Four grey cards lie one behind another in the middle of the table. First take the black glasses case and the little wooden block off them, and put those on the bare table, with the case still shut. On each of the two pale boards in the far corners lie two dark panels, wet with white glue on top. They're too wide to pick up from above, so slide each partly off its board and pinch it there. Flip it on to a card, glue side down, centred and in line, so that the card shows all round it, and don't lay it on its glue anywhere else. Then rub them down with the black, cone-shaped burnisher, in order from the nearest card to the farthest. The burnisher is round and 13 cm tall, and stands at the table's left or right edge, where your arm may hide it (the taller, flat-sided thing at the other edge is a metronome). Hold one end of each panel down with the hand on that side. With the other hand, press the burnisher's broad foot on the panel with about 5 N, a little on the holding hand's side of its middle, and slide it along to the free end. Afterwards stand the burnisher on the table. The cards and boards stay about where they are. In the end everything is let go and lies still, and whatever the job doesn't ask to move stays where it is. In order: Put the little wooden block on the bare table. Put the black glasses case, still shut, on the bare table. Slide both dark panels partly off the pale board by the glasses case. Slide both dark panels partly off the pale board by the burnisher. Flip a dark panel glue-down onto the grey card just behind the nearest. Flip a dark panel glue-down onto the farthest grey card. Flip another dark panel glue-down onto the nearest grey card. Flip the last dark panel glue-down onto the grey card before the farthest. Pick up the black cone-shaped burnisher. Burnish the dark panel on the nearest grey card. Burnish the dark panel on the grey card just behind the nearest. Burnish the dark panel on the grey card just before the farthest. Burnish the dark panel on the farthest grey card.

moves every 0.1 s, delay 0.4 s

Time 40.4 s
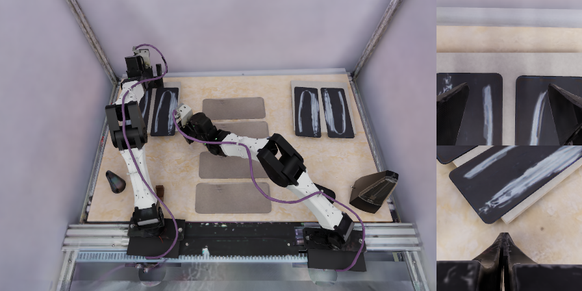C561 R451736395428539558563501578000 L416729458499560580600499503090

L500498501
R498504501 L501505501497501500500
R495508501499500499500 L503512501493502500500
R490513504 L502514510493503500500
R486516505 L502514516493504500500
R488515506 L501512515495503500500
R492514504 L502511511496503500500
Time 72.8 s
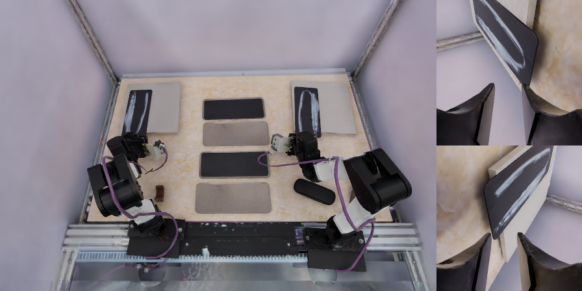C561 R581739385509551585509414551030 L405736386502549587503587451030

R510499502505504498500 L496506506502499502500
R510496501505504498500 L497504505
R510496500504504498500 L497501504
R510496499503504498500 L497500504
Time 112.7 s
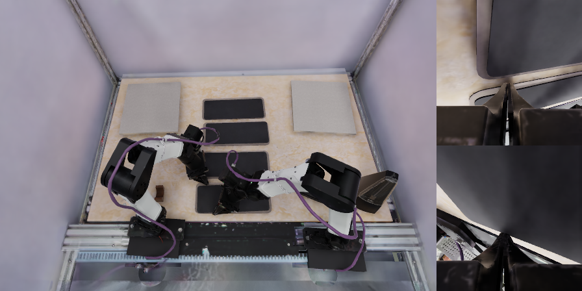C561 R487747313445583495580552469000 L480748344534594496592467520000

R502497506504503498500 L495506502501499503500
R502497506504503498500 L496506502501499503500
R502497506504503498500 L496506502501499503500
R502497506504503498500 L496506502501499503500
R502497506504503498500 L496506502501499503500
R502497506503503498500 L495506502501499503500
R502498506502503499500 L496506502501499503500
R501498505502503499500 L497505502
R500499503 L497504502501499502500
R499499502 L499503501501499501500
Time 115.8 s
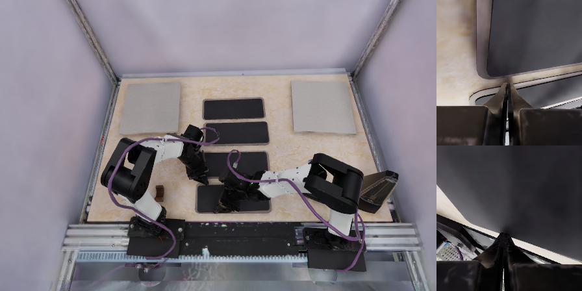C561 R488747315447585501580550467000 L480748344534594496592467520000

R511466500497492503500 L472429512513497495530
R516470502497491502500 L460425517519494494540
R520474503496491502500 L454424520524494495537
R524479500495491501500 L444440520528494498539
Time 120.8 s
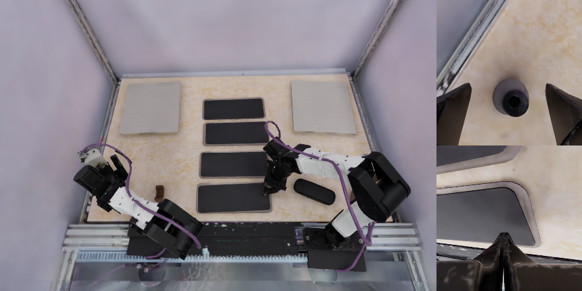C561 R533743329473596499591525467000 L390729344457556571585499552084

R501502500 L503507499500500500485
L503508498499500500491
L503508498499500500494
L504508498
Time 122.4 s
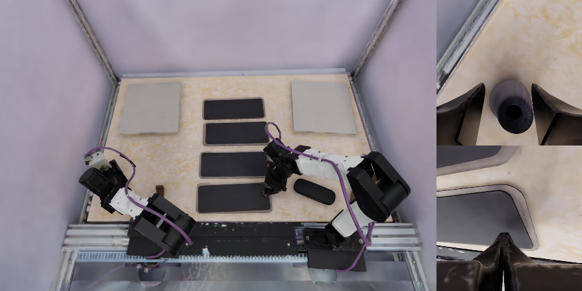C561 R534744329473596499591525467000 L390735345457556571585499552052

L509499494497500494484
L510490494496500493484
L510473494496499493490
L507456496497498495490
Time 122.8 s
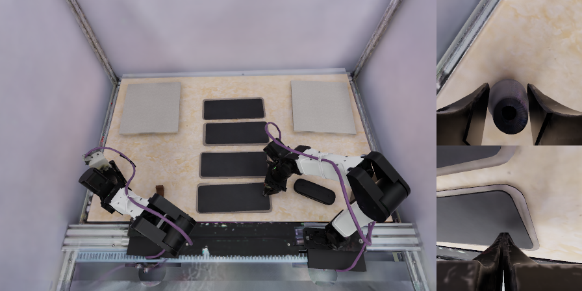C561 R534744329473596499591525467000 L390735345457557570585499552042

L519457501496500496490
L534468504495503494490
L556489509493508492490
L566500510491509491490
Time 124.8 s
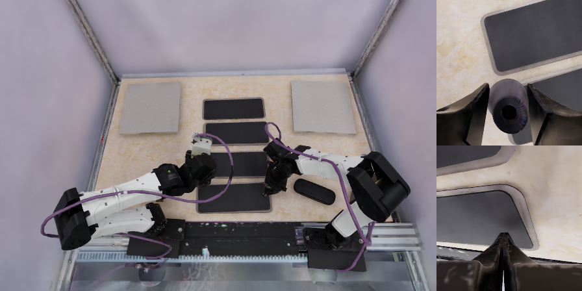C561 R534744329473596499591525467000 L485721343523566571595500469042

L549507491507504491490
L536517500506500494490
L521519505504498497490
L509521506504497500490
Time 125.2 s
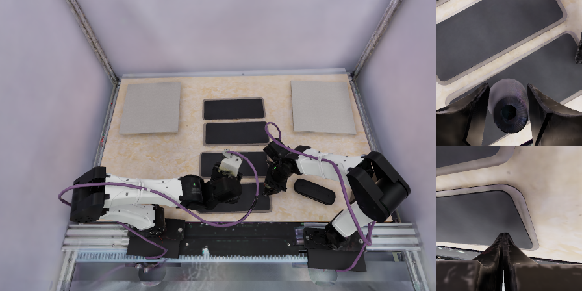C561 R534744329473596499591525467000 L507722332541560568586499449042

L502513506503497501490
L500505506503497500490
L500501506503497500490
L499500505503497500490
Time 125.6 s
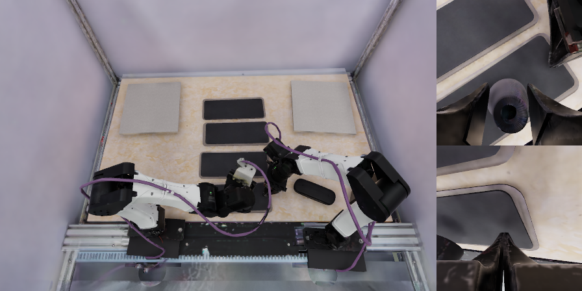C561 R534744329473596499591525467000 L516729330544558568585498447042

L498500505503497500490
L498501505503497501490
L498501505503497501490
L498501503
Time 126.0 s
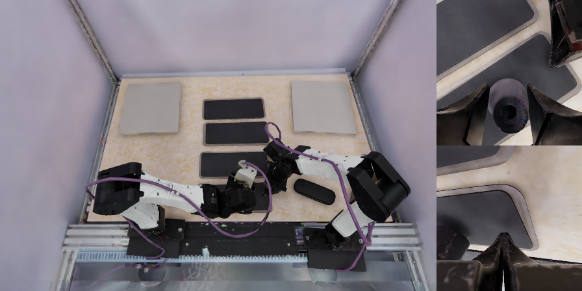C561 R534744329473596499591525467000 L516730330544558568585498447042

L499500502
hold
hold
hold
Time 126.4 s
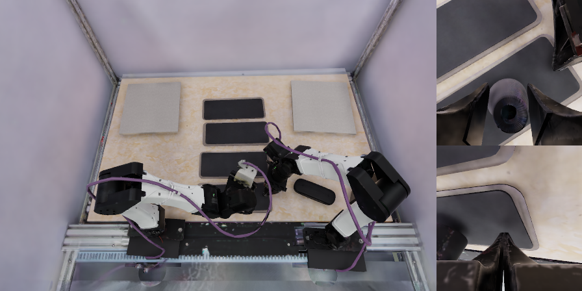C561 R534744329473596499591525467000 L516730332542557571586500449042

hold
R501505500 L500503499
R501510500 L500507499
R508516496499499496500 L498513499499501501490
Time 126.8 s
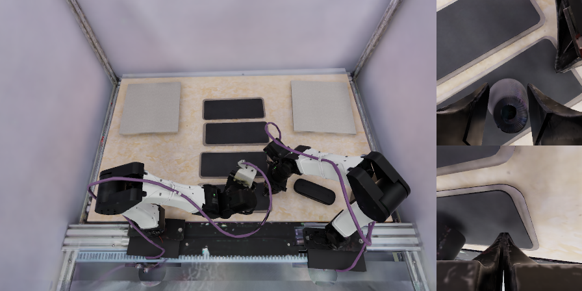C561 R534744329473596499591525467000 L516730332541556572586500450043

R514518495498499493500 L494519499499501503490
R519517494499499490500 L488522497498502507490
R526521491498498486500 L484523496497503510490
R530522489497498485500 L482520496497503511490
R533523488497498483500 L476523495497503513490
R535524486497498482500 L471524495497503514490
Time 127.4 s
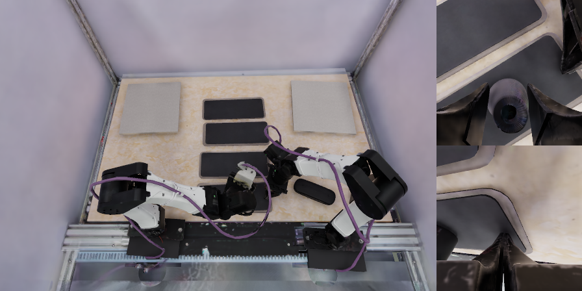C561 R535747327475597496592522466000 L514734332540557572586502450043

R538525485496498481500 L467525495497503515490
R539525485496498480500 L462526495497503517490
R538524485496498480500 L458526495497503518490
R539525485496498480500 L454526495497503519490
R539525485496498480500 L451526494497504519490
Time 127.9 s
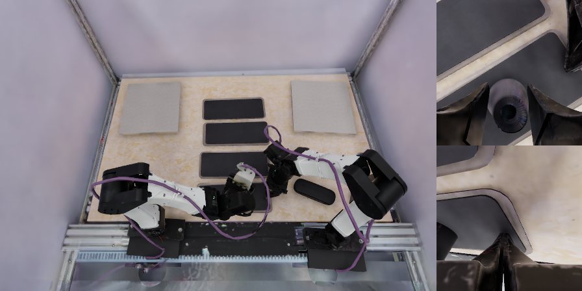C561 R535747327475597496592522466000 L514734332541556572586501450043

R540525485496498480500 L450526494497504520490
R541525484496498479500 L450526494497504520490
R541525484496497479500 L451526494497504520490
R542525484496497479500 L451526494497504520490
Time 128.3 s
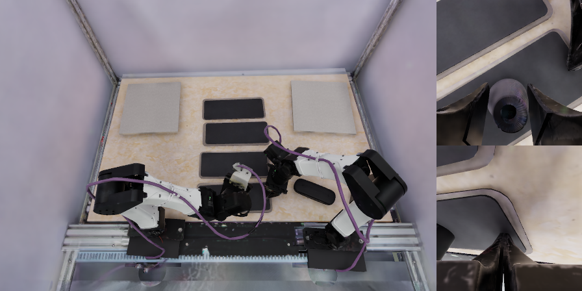C561 R535747327475597496592522466000 L512734332542555572587499450043

R542525484496497479500 L451526494497504520490
R543525483496497478500 L451526494497504520490
R543526483495497478500 L451526494497504520490
R544526483495497478500 L451526494497504520490
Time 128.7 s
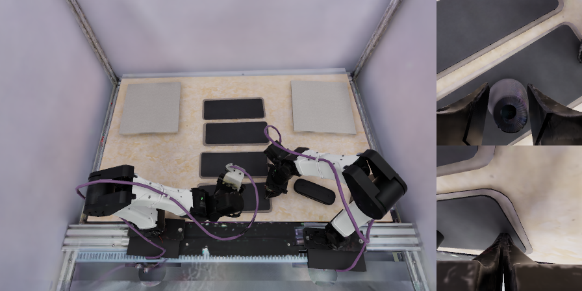C561 R535747327475597496592522466000 L507734331542555572587499450043

R544526482495497478500 L452525494496504520490
R545525483496497478500 L452525494496504520490
R545526482496497477500 L453525494496504519490
R546526482496497477500 L454525494497504519490
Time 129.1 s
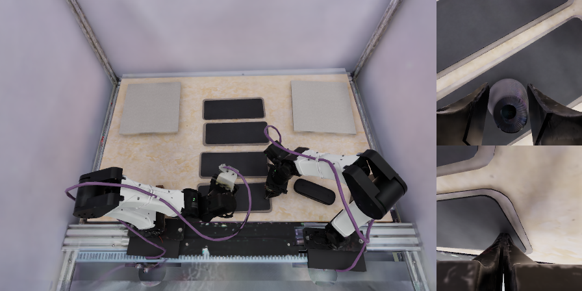C561 R535747327475597496592522466000 L500734331542555572587499450043

R547527481495497477500 L455525494497504519490
R547527481495497476500 L455525494497504519490
R548527481495497476500 L454525494496504519490
R548527481495497476500 L454525494496504519490
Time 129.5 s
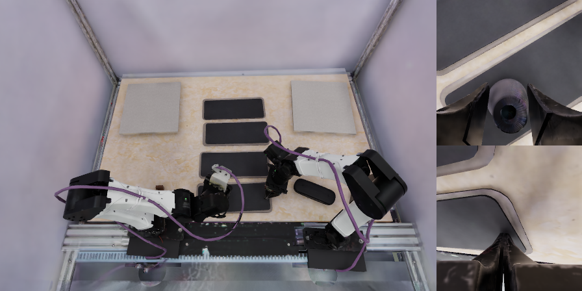C561 R535747327475597496592522466000 L495734331542555572587500450042

R549527480495497476500 L455525494496504519490
R549527480495497475500 L456525494497504519490
R550528480495497475500 L456526494497504519490
R550528479495497475500 L456526494496504519490
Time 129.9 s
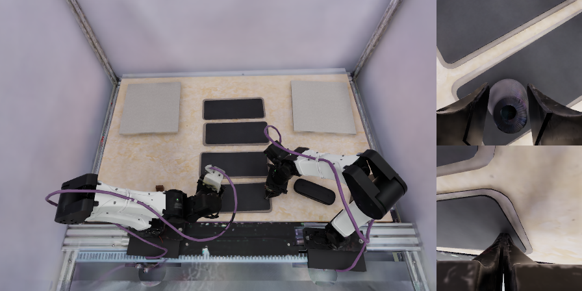C561 R535747327475597496592522466000 L489734331541555572587500450042

R551528479495497475500 L456525494496504519490
R552528479495497474500 L457525493496504519490
R548527480495497476500 L461524493497504518490
R545526482496497478500 L466522494497504516490
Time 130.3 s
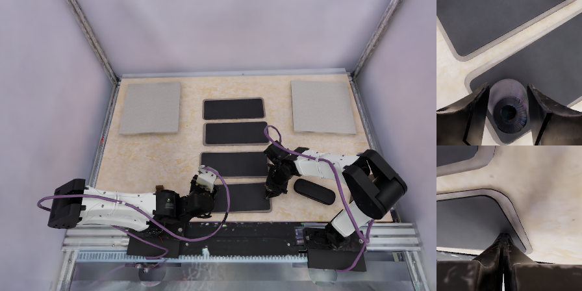C561 R535747327475597496592522466000 L484734330542555572587500450042

R539523485497497480500 L479514496497503511490
R533521489498498483500 L489508497498502506490
R525517493499498487500 L497500498498502502490
R517514496500498491500 L503492499499502499490
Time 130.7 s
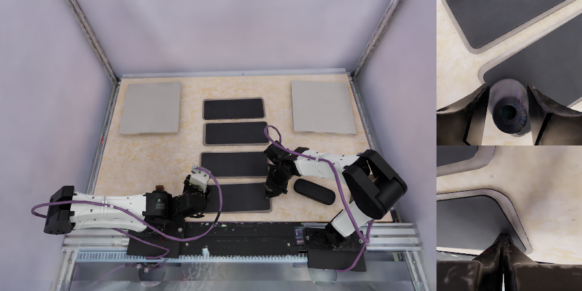C561 R535747327475597496592522466000 L479734330541556572587500450042

R508508501501499496500 L504483499
R498502506503499501500 L505475499
R496495507503499502500 L508471499
R494488507503499503500 L508475498
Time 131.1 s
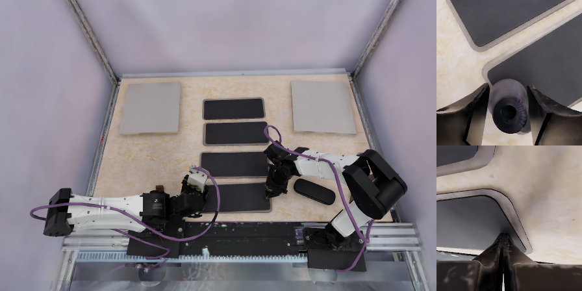C561 R535747327475597496592522466000 L478734330541556572587501450042

R494484507503499502500 L507485498499502503490
R494480507503499502500 L506490498499501503490
R494480508504499503500 L504494498
R494482509504500503500 L502494499
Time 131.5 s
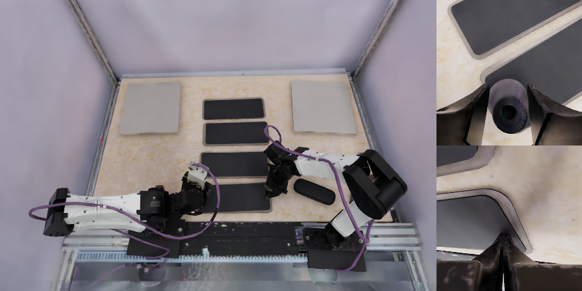C561 R535747327475597496591522466000 L480726331543554572587498450042

R494486509504500503500 L500495500
R494488508504499503500 L500494500
R493489509504499503500 L500494500
R493488509504499503500 L500494500
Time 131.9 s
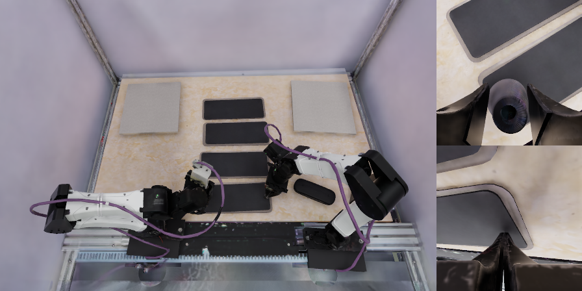C561 R535745327475597495591522466000 L482724330542556572586500449042

R494489509504499503500 L500495500
R496493506503499502500 L499498500
R499497502
hold
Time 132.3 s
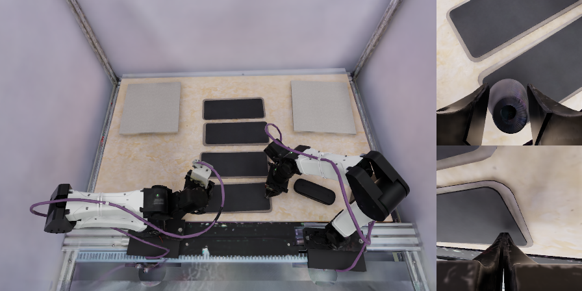C561 R535744328475597496591522466000 L482724330542555572586499450042

hold
hold
hold
R503496505499498499500 L519494507500505496490
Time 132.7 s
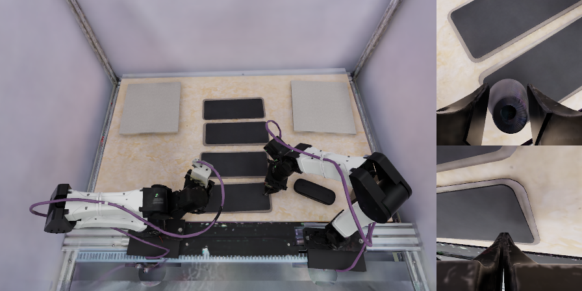C561 R534742329473596498591525467000 L482723330542556572586500450042

R505491510498496499500 L537487515501508492490
R505489533498496499500 L552486534502508492490
R505492552498497499500 L562486548503507494490
R504499567498498499500 L567488557503506495490
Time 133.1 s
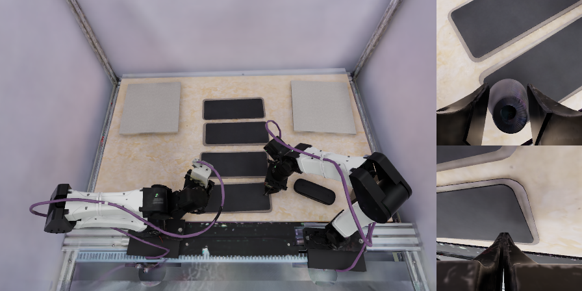C561 R534742329473596498591525468000 L482723331542556571586500449042

R502504571498499500500 L569487560503506495490
R500511557498499501500 L570484560504506493490
R498518542498499502500 L568481561505505491490
R499522516496498501500 L557493548505504492490
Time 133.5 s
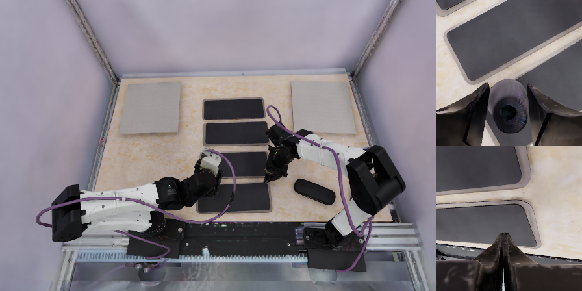C561 R535737347474597501591525468000 L493725344538559572588502452042

R497522501495498501500 L544506534504504494490
R496515496496499502500 L526516515502504497490
R495509497498499503500 L516518505501504498490
R495507498499499503500 L511507503501504497490
